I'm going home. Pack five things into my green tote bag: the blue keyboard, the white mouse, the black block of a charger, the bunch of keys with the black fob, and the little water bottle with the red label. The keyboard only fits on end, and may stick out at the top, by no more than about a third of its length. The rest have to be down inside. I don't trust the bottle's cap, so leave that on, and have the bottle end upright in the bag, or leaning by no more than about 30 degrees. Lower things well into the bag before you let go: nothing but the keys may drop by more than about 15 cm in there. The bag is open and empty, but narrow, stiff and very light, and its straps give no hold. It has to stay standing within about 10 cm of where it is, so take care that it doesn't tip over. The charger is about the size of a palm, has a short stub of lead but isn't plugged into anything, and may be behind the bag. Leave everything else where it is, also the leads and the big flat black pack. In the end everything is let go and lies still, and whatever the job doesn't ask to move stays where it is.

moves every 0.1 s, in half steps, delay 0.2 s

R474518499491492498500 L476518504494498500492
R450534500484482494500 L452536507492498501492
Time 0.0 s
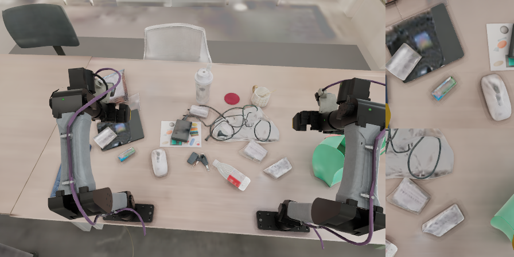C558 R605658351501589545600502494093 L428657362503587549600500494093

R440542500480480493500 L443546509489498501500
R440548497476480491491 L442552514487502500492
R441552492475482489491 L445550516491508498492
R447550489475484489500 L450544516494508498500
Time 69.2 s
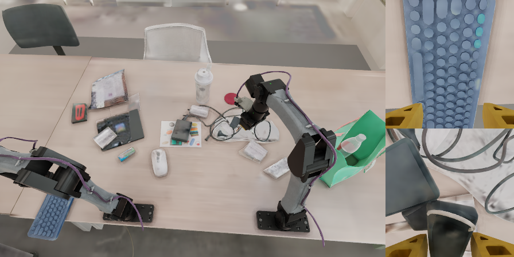C558 R563692374493599507581502558028 L359703313505600503600495492042

R573410494518494507490
R559418492516496506490
R557418488516494506490
R560420485516492506490
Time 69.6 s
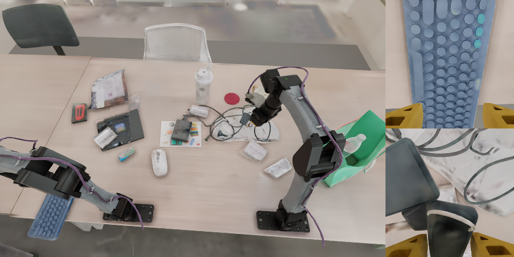C558 R575686375491599510580501559028 L359703313505600503600495492042

R571416484519494505490
R558422484517496504490
R555420478519494503490
R556420477520492501490
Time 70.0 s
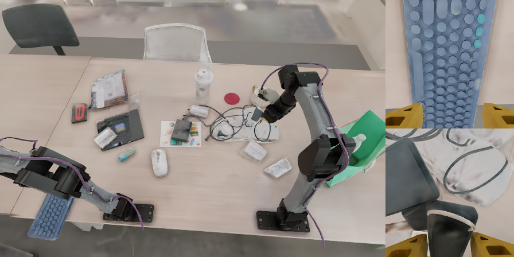C558 R585682376490599513581501559028 L359703313505600503600495492042

R569418474522494502490
R556424474520496501490
R553426471521496500490
R551426467521494500490
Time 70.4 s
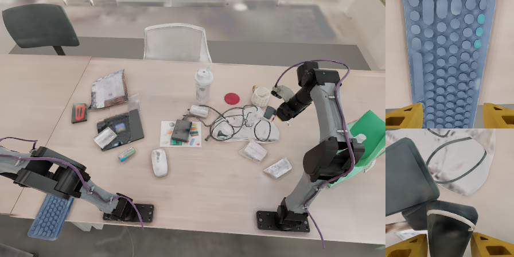C558 R597677375489598518580498559028 L359703313505600503600495492042

R564422465523494498490
R554428470523498498490
R550428466522496495490
R548430462522494495490
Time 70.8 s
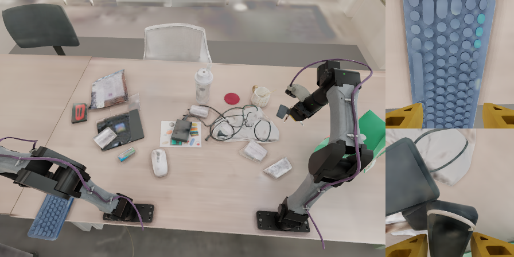C558 R608672372490597523581494559028 L359703313505600503600495492042

R560426459525496495490
R549432463522498495490
R546432460522498492490
R543432458523496491490
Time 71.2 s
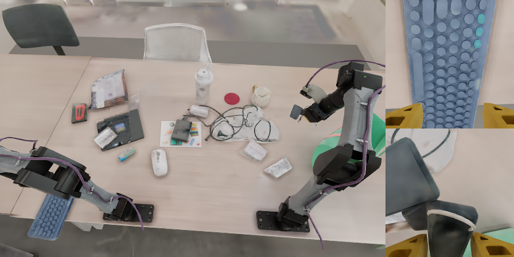C558 R619669368492596528581490558028 L359703313505600503600495492042

R554428451525496489490
R543432458523498491490
R540434458523496488490
R540436455523496488490
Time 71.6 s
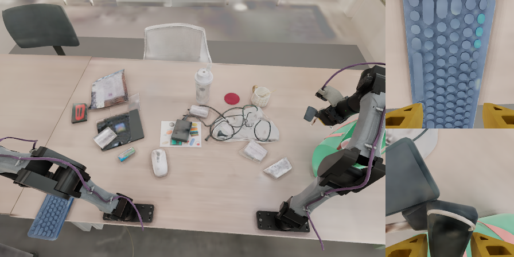C558 R630665363496594533581484556028 L359703313505600503600495492042

R552436450523498485490
R540438458522498487490
R536438460521496484490
R540438458523496482490
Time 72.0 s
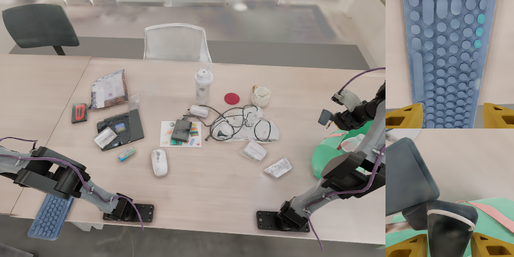C558 R641663357500593537581478554028 L359703313505600503600495492042

R554438448524500481490
R535442461521500484490
R531440466521496481490
R537440468522496480490
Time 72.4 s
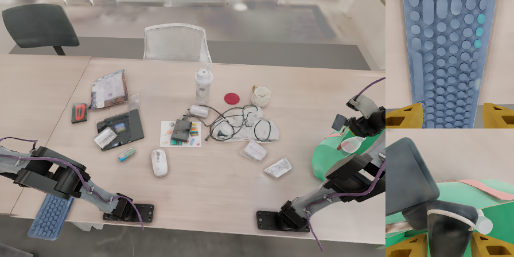C558 R650662349504592539582475551028 L359703313505600503600495492042

R544438466524498478490
R549442463522500477490
R539456491518496484490
R532468511515494494490
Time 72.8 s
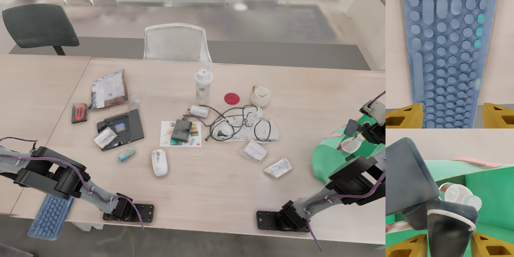C558 R657660344508590542582470549028 L359703313505600503600495492042

R529498522507494504490
R523536516496496517490
R506554500489498522490
R493546489487500518490
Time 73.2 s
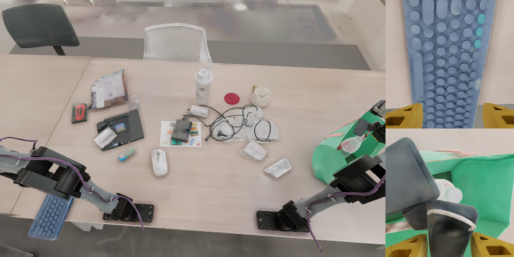C558 R663662346507590544581469551028 L359703313505600503600495492042

R486532483490502512490
R480526478488502511490
R480522478489502509490
R480514480491502505490
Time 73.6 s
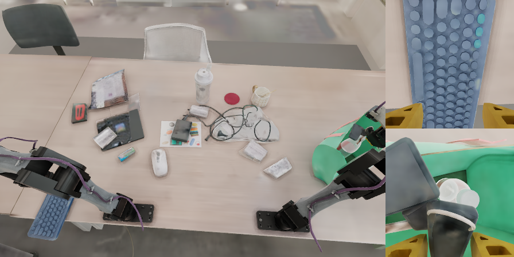C558 R663671346498592538583480553028 L359703313505600503600495492042

R480510480492502504490
R483502483493500502490
R484496484
R483498483493500499490
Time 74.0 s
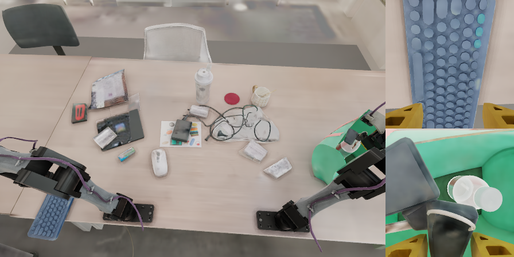C558 R662675344493594534583487553028 L359703313505600503600495492042

R481502482493500499490
R486496483493502496490
R490492481494502495490
R491486482495502493490
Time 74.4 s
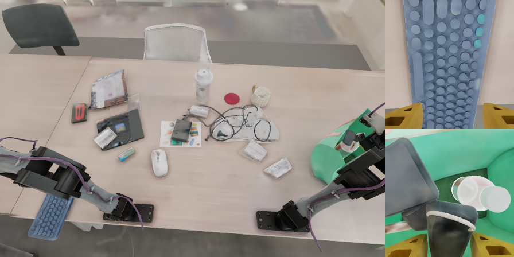C558 R660677344491594533584490554028 L359703313505600503600495492042

R490486484495502493490
R490486484495502493490
R490486484495502493490
R492486485495502496490
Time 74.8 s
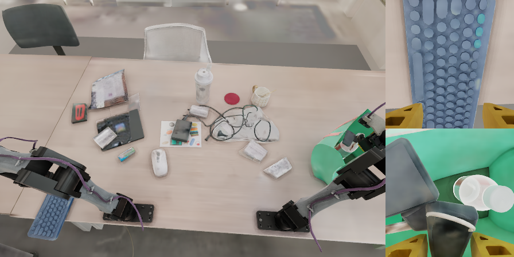C558 R660677343491594533584489554028 L359703313505600503600495492042

R493486489
R494488495
R494490498
R494490500
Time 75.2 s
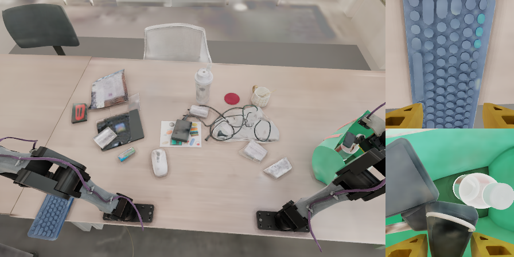C558 R660677342493595530584489554028 L359703313505600503600495492042

R496490502
R497490503
R499490504
R498492506
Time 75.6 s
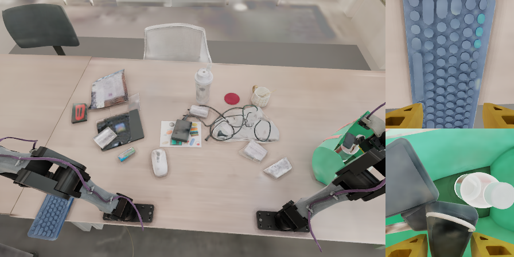C558 R660676341493595529584490554028 L359703313505600503600495492042

R498496506
R498500506
R499500504
R499500504
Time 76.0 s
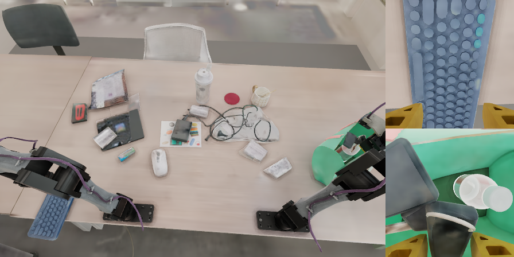C558 R659676341494595530584489553028 L359703313505600503600495492042

R499500504
R499500504
R499500504
R499500504
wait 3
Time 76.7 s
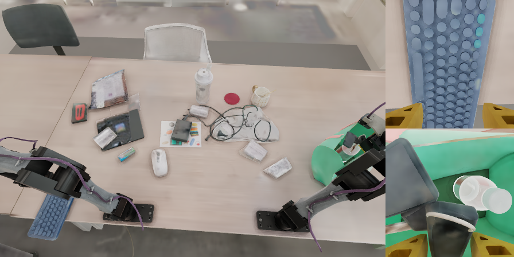C558 R659675341493595530584489553028 L359703313505600503600495492042

hold
R503500500499486492490
R504498498499472486490
R507496495495460481490
R508494491494454476490
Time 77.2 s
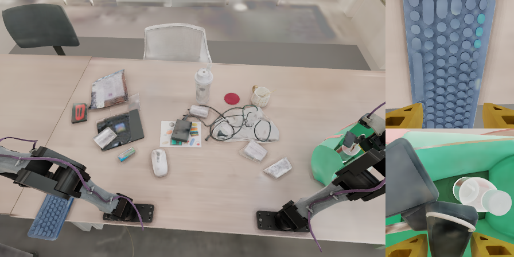C558 R659675341493595531582488556028 L359703313505600503600495492042

R509492489492450472490
R509496486489450473490
R507500485483450470490
R504502485478452471490
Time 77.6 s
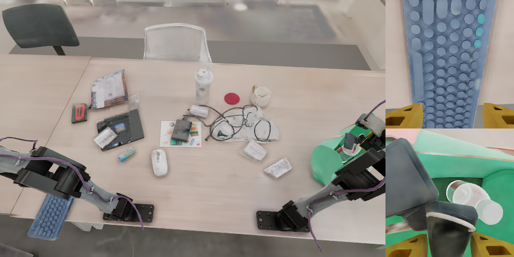C558 R659674342495595529566481573028 L359703313505600503600495492042

R499512483469462471490
R495520481462474474490
R492528472460496479490
R493534465460512485490
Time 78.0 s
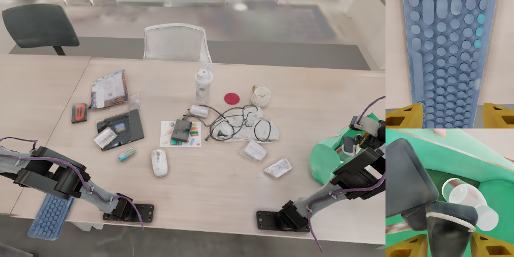C558 R657675343501598521551481584028 L359703313505600503600495492042

R504528467469516490490
R513518472479514490490
R515512476484510492517
R514512477487506494517
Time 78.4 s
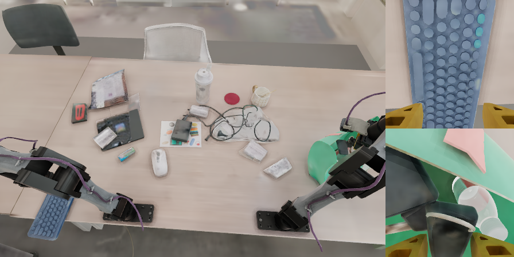C558 R654678341505599510552489585028 L359703313505600503600495492042

R511512481488504495514
R510510482488502495500
R510510485490502497500
R507506488493502496500
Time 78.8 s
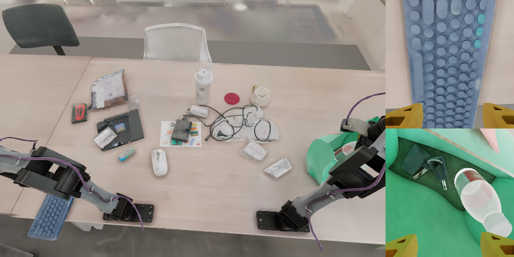C558 R655678340506600507553491584044 L359703313505600503600495492042

R511492496500500494500
R515478504506500490500
R523450514515498482500
R529424522524498471500
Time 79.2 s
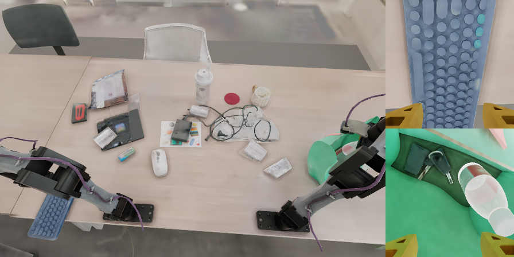C558 R656679339508600504553492584044 L359703313505600503600495492042

R522400529531498463500
R510392532535498461500
R480406533533500470500
R454426537531504479500
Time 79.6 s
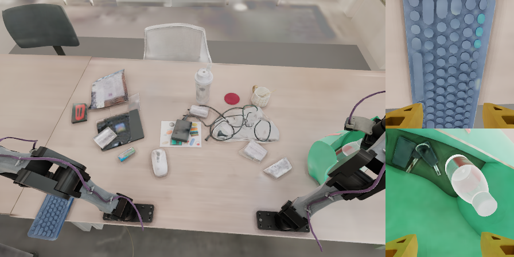C558 R657669340519597513552479583044 L359703313505600503600495492042

R448446537527506486500
R439470530522508495500
R436486527518512500500
R430494527519512503500
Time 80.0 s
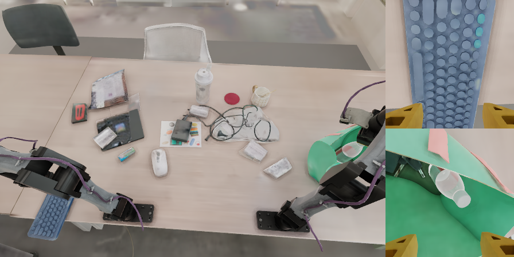C558 R647659343527593524549465580044 L359703313505600503600495492042

R453490525516512500500
R454492521517512501500
R446496520517514501500
R428504521516512506500
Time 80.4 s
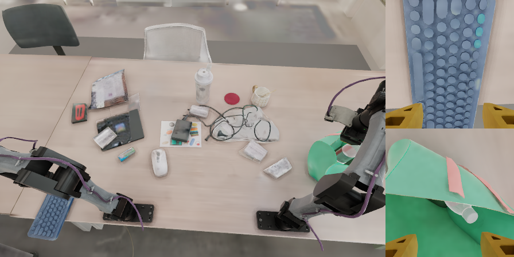C558 R635659344526593527553463576044 L359703313505600503600495492042

R451496521516512503500
R452498523517514504500
R447506526517514504500
R427512528518512507500
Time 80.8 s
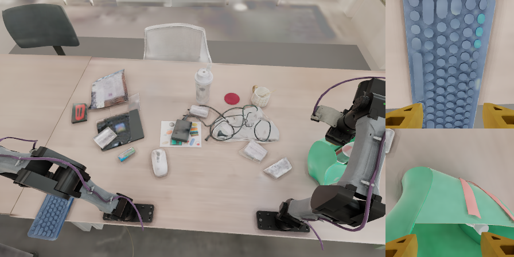C558 R622661345523593528557463573044 L359703313505600503600495492042

R450502526517512504500
R454500524519514505500
R447506523519516508500
R427512525519514508500
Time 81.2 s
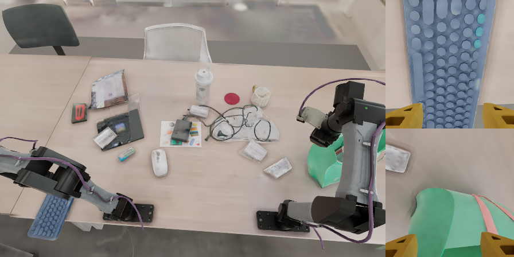C558 R613664345522593530560463571044 L359703313505600503600495492042

R447504523518512507500
R448504524519514508508
R444508526521516510508
R426514526519514511500
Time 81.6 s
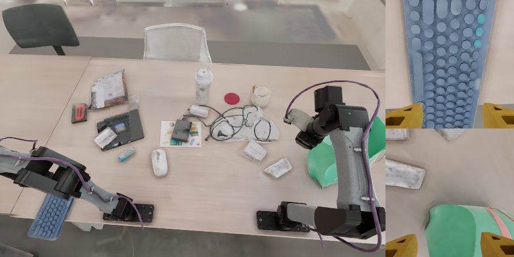C558 R602667345519593532564464568048 L359703313505600503600495492042

R443506528519512508500
R446506528521516510506
R438510527521516512506
R421514525521514512500
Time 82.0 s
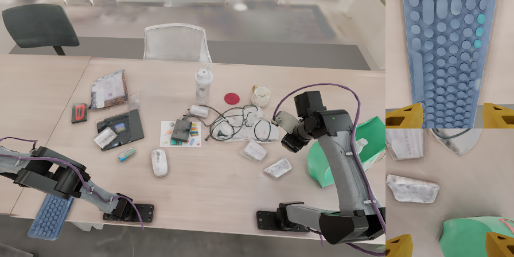C558 R591671345517592534567464565054 L359703313505600503600495492042

R443506528519514511500
R443506528521516512505
R437510525521518515505
R417516522521514515500
